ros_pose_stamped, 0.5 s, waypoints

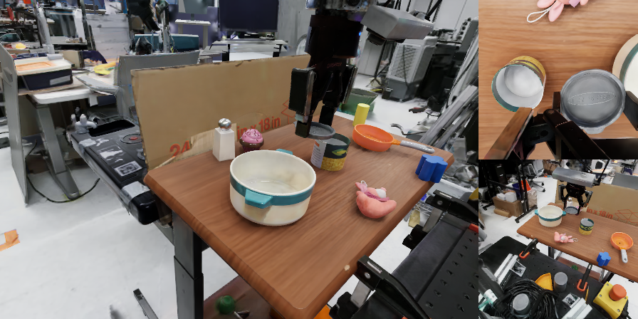R 526 62 98, -1 3 -100, -12 99 3, 65. Camera 268 428 264, 68 -55 -48, -60 -79 6
pose: {position: {x: 0.5262, y: 0.0618, z: 0.0978}, orientation: {x: 0.058, y: -0.998, z: -0.013, w: 0.004}}
gripper: {position: 0.0654}

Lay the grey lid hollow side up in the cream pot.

pose: {position: {x: 0.5074, y: 0.1559, z: 0.0937}, orientation: {x: 0.117, y: -0.993, z: 0.000, w: 0.001}}
gripper: {position: 0.0250}
